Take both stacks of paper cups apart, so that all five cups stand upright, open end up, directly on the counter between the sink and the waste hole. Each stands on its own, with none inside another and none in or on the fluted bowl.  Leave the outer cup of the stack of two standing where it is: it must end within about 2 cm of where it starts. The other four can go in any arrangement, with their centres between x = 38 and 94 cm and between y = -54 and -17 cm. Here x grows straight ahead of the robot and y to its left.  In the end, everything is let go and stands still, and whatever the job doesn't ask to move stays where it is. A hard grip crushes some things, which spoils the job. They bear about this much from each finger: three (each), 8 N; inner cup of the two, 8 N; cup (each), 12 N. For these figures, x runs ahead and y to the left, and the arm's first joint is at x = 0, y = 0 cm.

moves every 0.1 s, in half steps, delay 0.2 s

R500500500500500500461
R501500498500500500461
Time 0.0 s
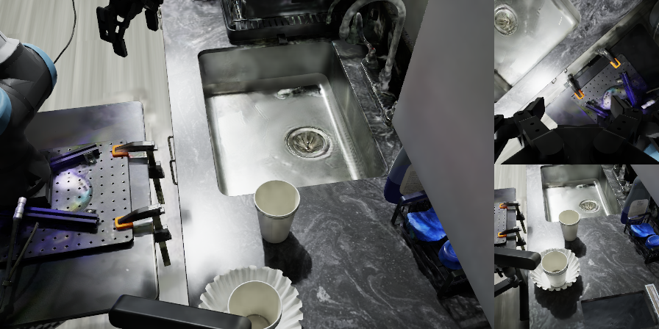C549 R449645451501600499450499413085

R501500498500500500461
hold
R501502498500500500474
R500502500500500500489
hold
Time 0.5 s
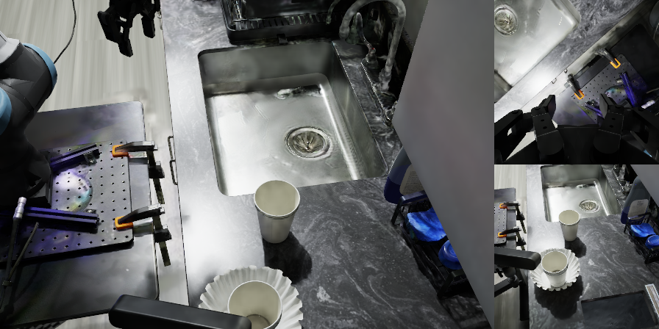C549 R449645451501600499450499413046

hold
R503502499
R509504494499494502500
R519504486496486502500
R533506479493476503500
R548508467492466504500
R564512458488456507500
R576516450487448508500
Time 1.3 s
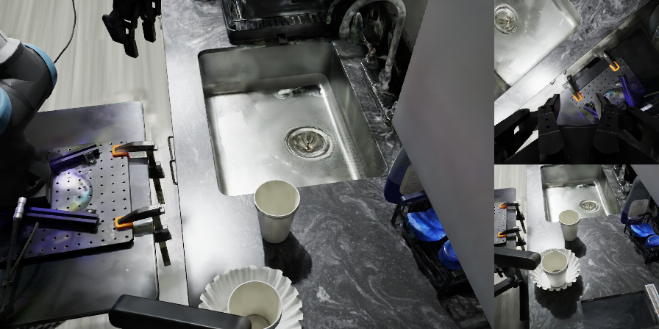C549 R452645449501600497456498410046

R589522442485440512500
R599526434484432513500
R610532429483426515500
R616540423482420517500
R622546420481416521500
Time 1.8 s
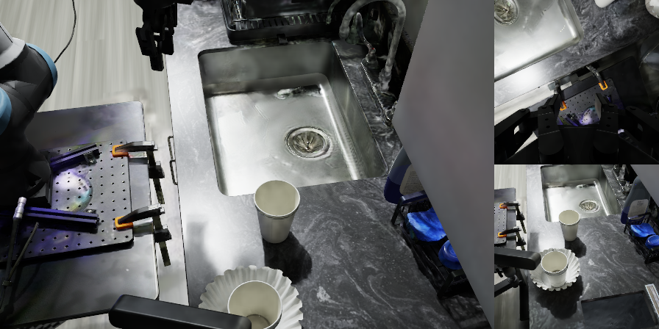C549 R464648441498599490485489402046

R626552415482414524500
R628560415482412527500
R630566413483410529500
R627572414483410532500
R624578414483410532500
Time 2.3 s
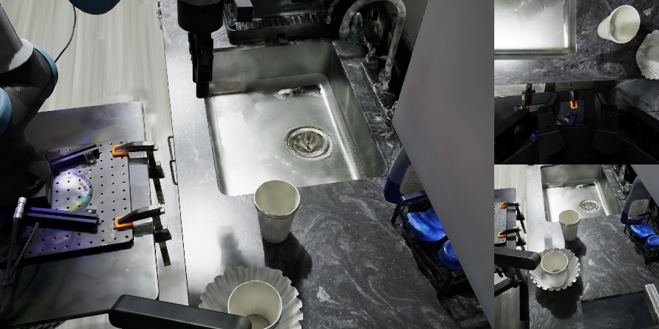C549 R480654430494598479525482405046

R619580418484414535500
R614584422486416536500
R607584425487422537500
R599584431488426536500
R588582436490432534500
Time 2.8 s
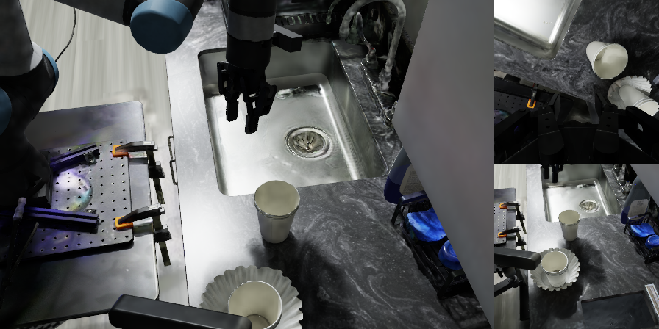C549 R500667417490594467571483431046

R579576442491440532500
R568570449493446529500
R556562458495456526500
R544550467496464521500
R533538476497474515500
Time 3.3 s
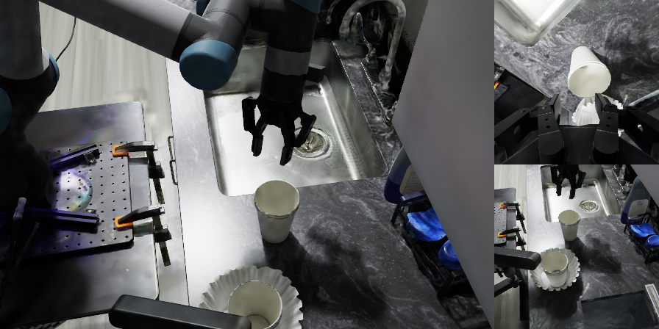C549 R512678408487590458591494459046

R520526484498484511500
R514516490498492506500
R506510494
R505506496
R501504498
